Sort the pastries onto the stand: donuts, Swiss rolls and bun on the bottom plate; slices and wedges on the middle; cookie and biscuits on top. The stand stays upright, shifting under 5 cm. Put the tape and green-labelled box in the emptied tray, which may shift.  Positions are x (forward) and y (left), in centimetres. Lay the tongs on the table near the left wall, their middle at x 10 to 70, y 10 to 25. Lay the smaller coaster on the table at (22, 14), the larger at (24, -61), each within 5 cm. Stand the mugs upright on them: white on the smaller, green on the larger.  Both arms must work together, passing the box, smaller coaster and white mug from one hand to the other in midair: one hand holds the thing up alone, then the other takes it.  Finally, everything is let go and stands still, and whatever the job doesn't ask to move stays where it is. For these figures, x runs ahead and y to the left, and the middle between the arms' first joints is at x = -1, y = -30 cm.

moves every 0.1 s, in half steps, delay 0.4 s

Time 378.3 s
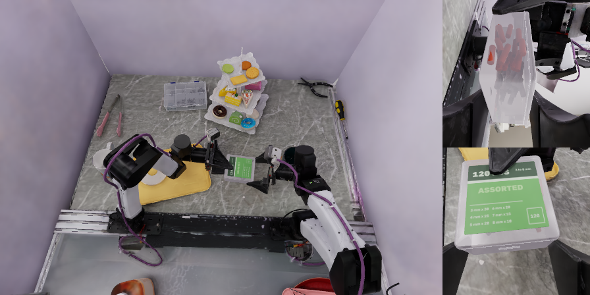C562 R528707335406524524524500597090 L513705338599498488498400500042

L500508498
L500512498496500506490
L500512500494500506490
L500512500494500506490
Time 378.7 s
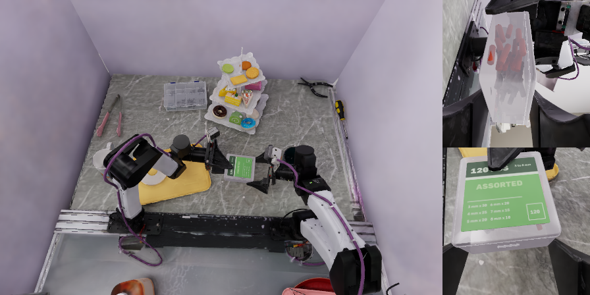C562 R528706335406524524524500597091 L513704337599496488495400498042

R504500494 L492510496496502504490
R505502490500496500500 L482506493500506502490
R516504495498500498500 L464506498500504502490
R526504502496506496500 L448506503
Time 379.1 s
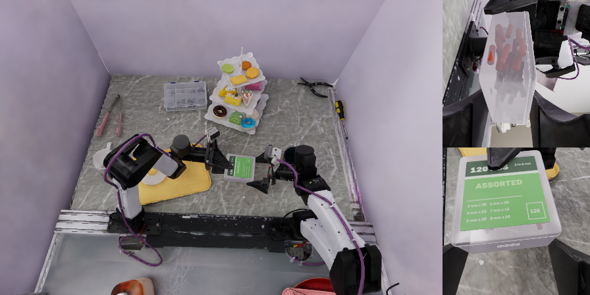C562 R528707335406524524524500597091 L513704337599497488496400499042

R535502522492518492500 L443512519496492508490
R540500534489526489500 L448512531497484514490
R545500545483534485500 L454510543495474520490
R549504553481540481500 L457510553496468526490
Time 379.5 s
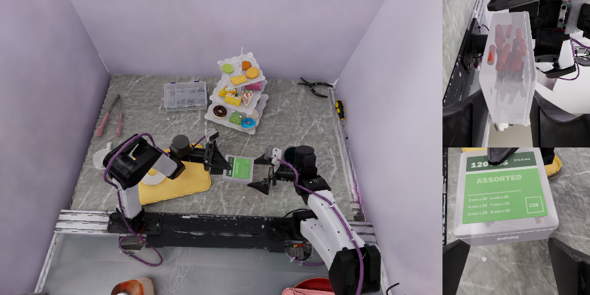C562 R530708335407527525527503596091 L509707338599499488499400502042

R555506557477546479500 L453520553492464533490
R559506557475550479500 L449530551490460539490
R565506552473552482500 L440540540488462543490
R569502552475554481500 L432548530487464547490
